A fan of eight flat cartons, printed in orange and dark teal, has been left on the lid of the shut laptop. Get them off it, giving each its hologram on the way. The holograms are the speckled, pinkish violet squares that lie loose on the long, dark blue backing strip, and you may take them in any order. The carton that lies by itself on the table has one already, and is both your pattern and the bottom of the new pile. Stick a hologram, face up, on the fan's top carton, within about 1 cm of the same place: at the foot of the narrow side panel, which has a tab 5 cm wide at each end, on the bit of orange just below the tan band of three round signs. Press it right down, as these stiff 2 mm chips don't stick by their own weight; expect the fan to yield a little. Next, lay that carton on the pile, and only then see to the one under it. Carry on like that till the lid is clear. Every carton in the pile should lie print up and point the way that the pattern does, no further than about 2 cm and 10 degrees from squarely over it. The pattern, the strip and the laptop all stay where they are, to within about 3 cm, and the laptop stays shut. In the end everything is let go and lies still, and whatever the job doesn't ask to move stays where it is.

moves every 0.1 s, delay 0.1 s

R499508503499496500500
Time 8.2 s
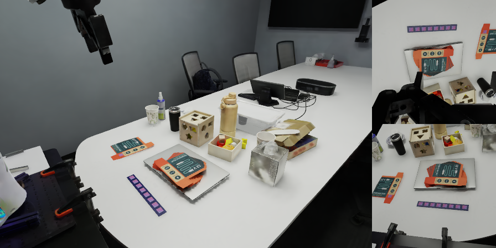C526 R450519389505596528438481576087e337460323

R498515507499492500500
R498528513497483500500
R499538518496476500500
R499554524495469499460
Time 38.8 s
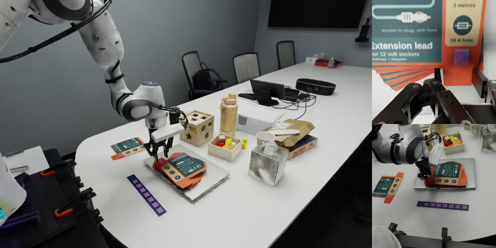C526 R471640457505600503419506442051e416484415

R494508499502499501516
R496506498501499501507
R497505499
R498503499
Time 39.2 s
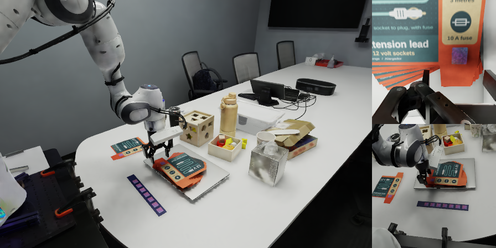C526 R470643458504600504418506443072e417485415

R499503500
hold
hold
hold
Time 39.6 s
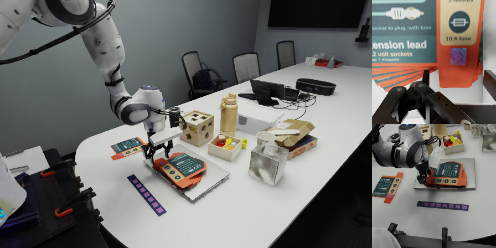C526 R469644457504600504418506443072e417486415

hold
hold
hold
hold
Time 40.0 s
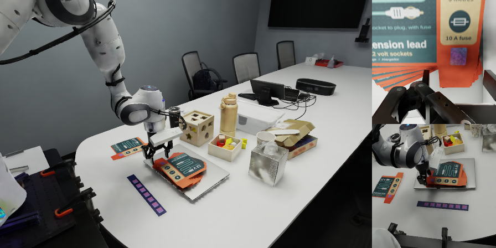C526 R469644457504600505418506443072e418486415

hold
hold
hold
hold
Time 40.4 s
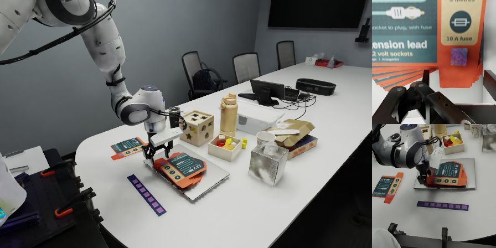C526 R469644457504600505419506442072e418486415

R500501500499500499500
hold
hold
hold
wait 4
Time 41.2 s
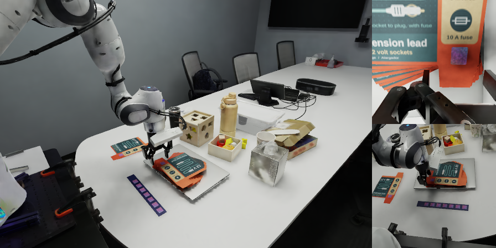C526 R469644458504600505419506441072e417486416

hold
hold
hold
R499500500500501500468
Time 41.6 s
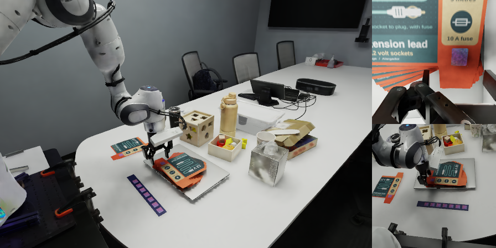C526 R470644457504600504419506442072e417486416

R499500500500500500468
R499500500500500500471
R500500500500500500482
R500500499500500500490
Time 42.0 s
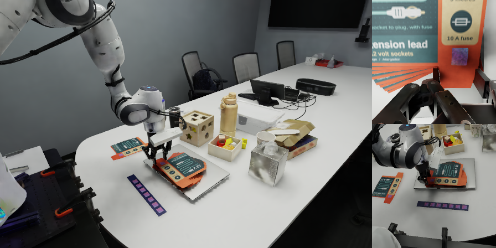C526 R469644458504600504419506442050e417486416

R500500499500500500490
R500498499500500500490
R500496499
R500496499
R500496499
R500496499
R500496499
R500496499
R500496499
R499496500
R499496500
R498497500
R498498499
R497499498
